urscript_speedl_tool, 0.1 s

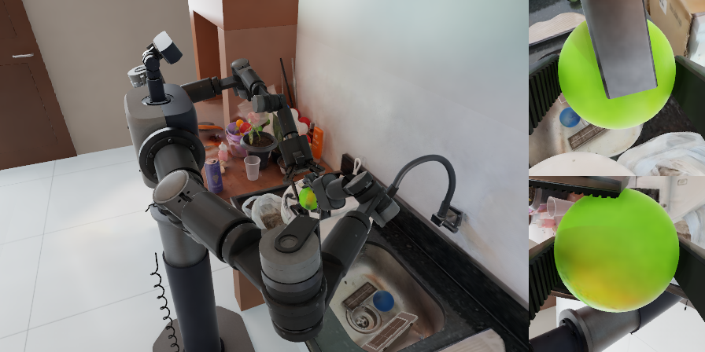R 136 636 810, -18 68 71, 34 72 -61, 66. L 138 632 813, 25 58 -78, -96 24 -13, 67. Camera 902, 0 56 83, 100 0 0

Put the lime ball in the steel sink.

speedl(in_tool([0.000, 0.000, 0.000, 0.00, 0.00, 0.00]), a=5) # right
rq_move(46) # right
speedl(in_tool([0.000, 0.000, 0.000, 0.00, 0.00, 0.00]), a=5) # left
rq_move(0) # left
